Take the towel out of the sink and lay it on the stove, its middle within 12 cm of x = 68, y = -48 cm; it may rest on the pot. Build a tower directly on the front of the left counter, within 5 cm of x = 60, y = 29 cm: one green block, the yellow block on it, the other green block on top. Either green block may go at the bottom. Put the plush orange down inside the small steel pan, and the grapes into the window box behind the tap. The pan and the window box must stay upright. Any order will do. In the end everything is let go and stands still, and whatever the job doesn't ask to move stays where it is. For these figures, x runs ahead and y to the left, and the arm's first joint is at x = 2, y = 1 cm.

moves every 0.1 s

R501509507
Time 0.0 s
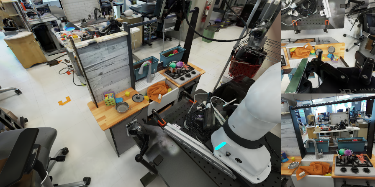C544 R525551381486598486420481443089e611486299

R503518514501500499500
R504529523
R506536530503500499500
R508538533503500499500
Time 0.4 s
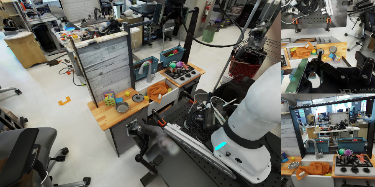C544 R525557385487598487419482444089e610485301

R509539534504499499500
R509538534504499498500
R509538535504499498500
R507527526503499499500
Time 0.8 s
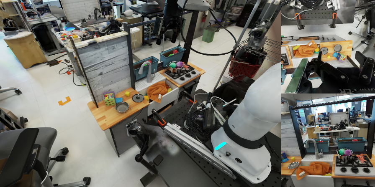C544 R526570395488599490419485444089e605483306

R507528526503499499500
R507529529503499499500
R508534532504499499500
R507527526503499499500
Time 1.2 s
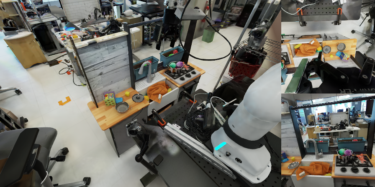C544 R527579402489599492419486443089e601482312

R508529527503499499500
R508530529503499499500
R509534532504499498500
R508527526503499498500
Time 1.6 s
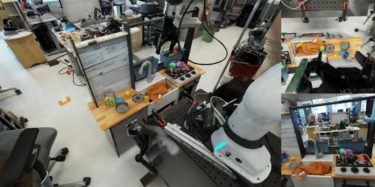C544 R529588409490599494418488443089e597482318

R507529527503499498500
R507530529503499499500
R508534533504499499500
R508526527503499499500
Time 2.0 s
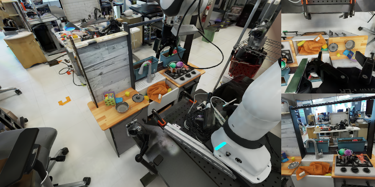C544 R530597415491599496418490444089e593482325

R508528528503499498500
R507529531503499498500
R507532535504498498500
R505525530503498499500
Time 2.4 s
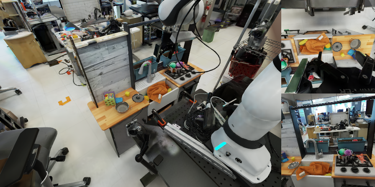C544 R532606421492600498418492443089e588483332

R505527531503499498500
R505529533503499498500
R506533537503499498500
R505525531503499499500
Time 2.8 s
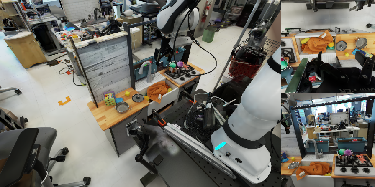C544 R533615428493600500418494444089e583486340

R506528532502499499500
R505530533503498499500
R505534535503498499500
R504527529
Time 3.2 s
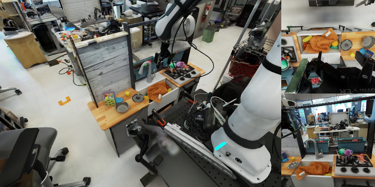C544 R534624435495600502418497443089e579489348

R503530529
R503532531502499500500
R503536533
R502528527
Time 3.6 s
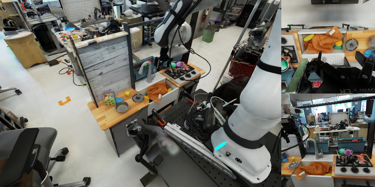C544 R536634441496600503418498443089e575494356

R502531528502500500500
R501533529
R501538531
R501530526
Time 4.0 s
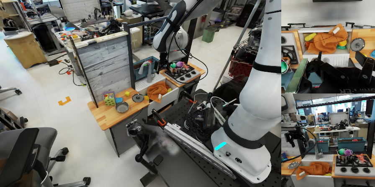C544 R537644447497600504418500443089e571500364

R501533526
R500535527
R499539529502500502500
R498531524
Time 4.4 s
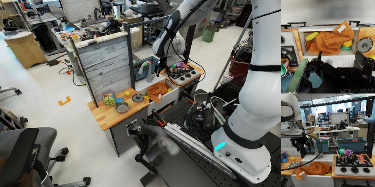C544 R538652451498600504418500443089e569507370

R498534524
R498534523
R497534524
R498531522
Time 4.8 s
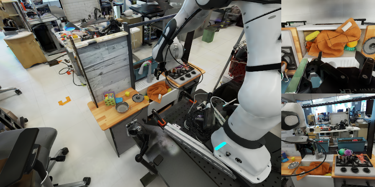C544 R539663456498600505418501443089e567515377

R497528521
R497523519
R496519517
R496515515
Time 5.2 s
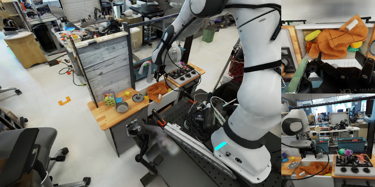C544 R540671459498600505418501443089e566522382

R496512513
R496510512
R497509512
R497509511
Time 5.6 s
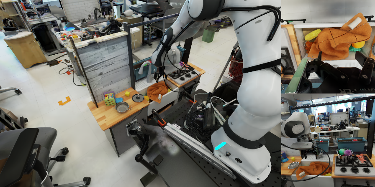C544 R540674461498600505418501443089e565525383

R497508511
R497506510
R497503508
R496501507
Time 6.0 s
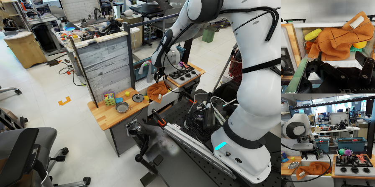C544 R540676462498600505418501443089e565527384

R496500507
R496499506
R497499506
R498500505
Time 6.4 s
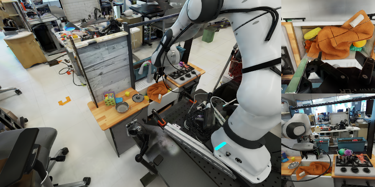C544 R539676463497600505418500443089e566527385

R499500504
R500501502
hold
hold
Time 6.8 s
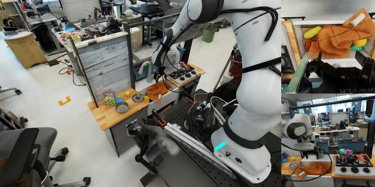C544 R539676464496600505418499443089e566528385

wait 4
R499509499
R498520498499500499500
R497534498
R496545498498500498500
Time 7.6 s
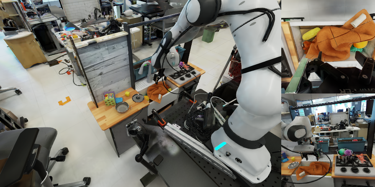C544 R539681462496600504418499443089e565531387

R496541500
R495543501
R495543503499500498500
R495541503499500497500
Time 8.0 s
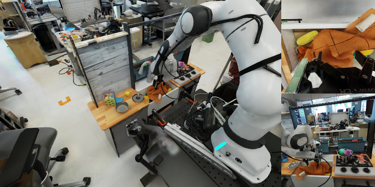C544 R538692461497600502418499442089e564540390

R496539504498501497500
R497534503498501497500
R500530502498501497500
R502522499497501497460
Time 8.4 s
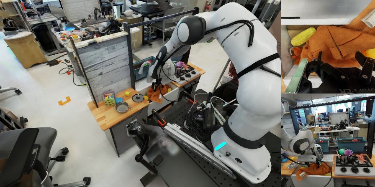C544 R536701464497600503419499442088e563549391

R504517495497501496460
R505514492496501496460
R508517486495501496460
R508517484495501496460
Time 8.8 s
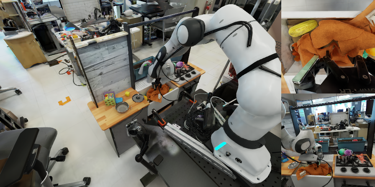C544 R535701467496600504419499442055e562550392

R508517481495501496460
R508516480495501496460
R508514481495501496466
R509512482495501496475
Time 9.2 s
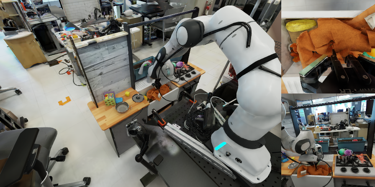C544 R535702467496600504419499442023e562552392

R510512482495501496477
R510511483495501496477
R510511483495501496477
R510511483495501496490
R510511483495500496490
R510510483495500496490
R510510483495500496490
R510498483496500496490
R510487483496500497490
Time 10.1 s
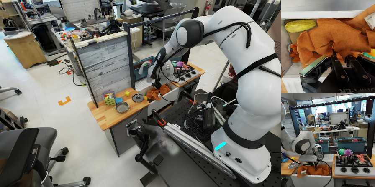C544 R535703467496600504418499442022e562551392

R510469483497500497490
R510452483498500498490
R509438483
R508430484499500499480
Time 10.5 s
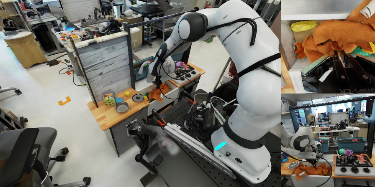C544 R535694466496600504418499443015e563544390

R508424486500500499485
R509422487501500500485
R511419491502500500485
R512417494503499500490
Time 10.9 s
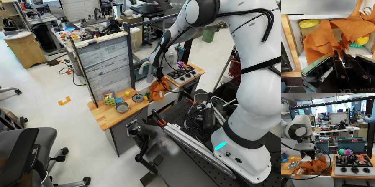C544 R536675467495600507418500443015e565528385

R515414498504499500490
R516413501505499500490
R519413503505499500490
R520414505506499500490
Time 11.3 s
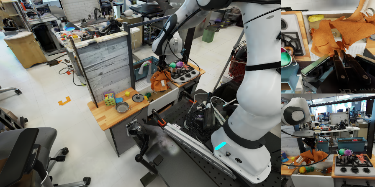C544 R538653471493599513417502444015e569514378

R527419510506497499490
R534424515506496498490
R540441518506495497490
R543457520505495497490
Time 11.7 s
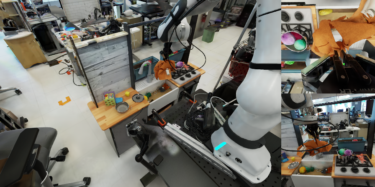C544 R546633479492598520419506442015e575506372

R543469520504494496490
R531480513502495497490
R530485516502495496490
R530487521503494496490
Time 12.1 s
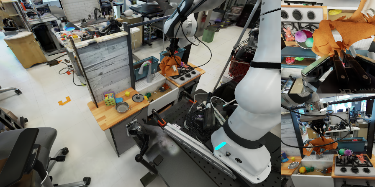C544 R556629484493597523421509440014e579504372

R535489526503493496490
R529491523503494497490
R531494526503495496490
R531495528503494496490
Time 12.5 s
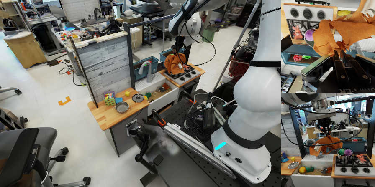C544 R565628489495597525424512437014e582505374

R533495532503493496490
R526495527503495497490
R528495528503495497490
R529495530503494497490
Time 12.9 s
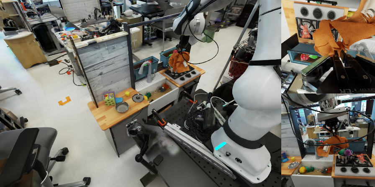C544 R576628497496596528427517434014e585509378

R532494533503493496490
R526494527502494497490
R527494528502494497490
R529494530503494497490
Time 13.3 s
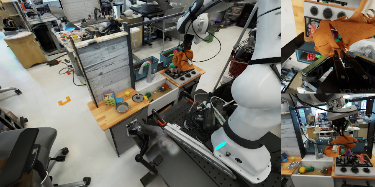C544 R584628503497595530430520431014e588512381

R533494534503494496490
R526494528502495497490
R528496529502494496490
R529496531503494496490
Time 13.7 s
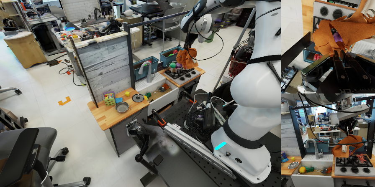C544 R594629511498595533434523429014e592517385

R533497534503493496490
R525496528502495497490
R525502529502495496490
R525508531502494496490
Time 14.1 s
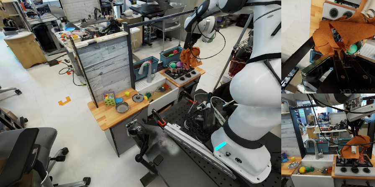C544 R602630517500594534437526427014e595521388

R523511530502494496490
R522520530502494496490
R520527529501495496490
R513522525501496497490
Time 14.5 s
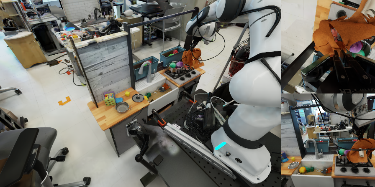C544 R609638523501594535441529424014e598532393

R508526523501496498490
R504528521501496498490
R502518517501497498490
R502520515501497498490
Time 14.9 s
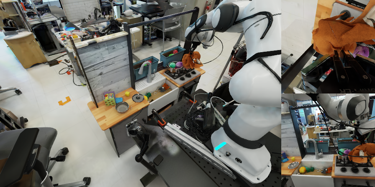C544 R611648527501594535443529423014e599542396

R501519514500498498490
R501517514500498498490
R501510513
R501507513
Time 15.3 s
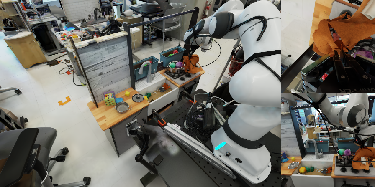C544 R611655528501594534444529423014e600549398

R502504512
R502503511
R502503510
R502502509501498498490
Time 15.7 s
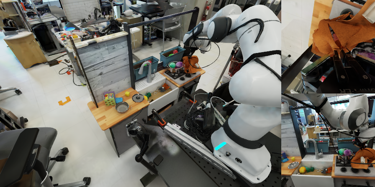C544 R611659529501594534444529422014e600553399

R502502509501498498490
R502502509
R502500509
R502498508
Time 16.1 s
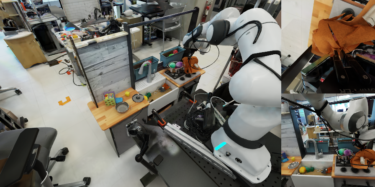C544 R611661530501594535444530422014e600556399

R502496507
R502494506
R502493506
R502494505
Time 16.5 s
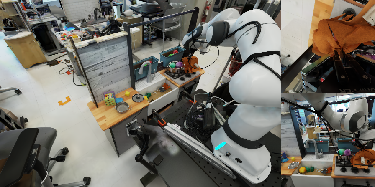C544 R611661531502594535446530422014e600557399

R501495504
R501497503
hold
hold
